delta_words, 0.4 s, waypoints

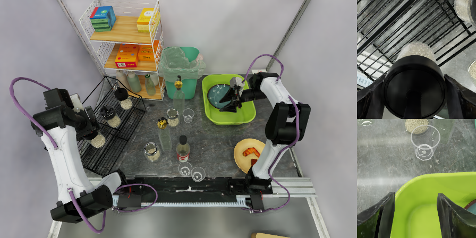R 201 679 472, -94 34 2, 2 0 100, 46. L -373 600 289, -23 88 40, 88 2 47, 61. Camera 859, -2 86 50, 100 2 0

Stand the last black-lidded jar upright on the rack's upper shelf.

R right 0 tipaway 0 L down 14 away 10 tipaway 5 cw 3 tipleft 2 close 40
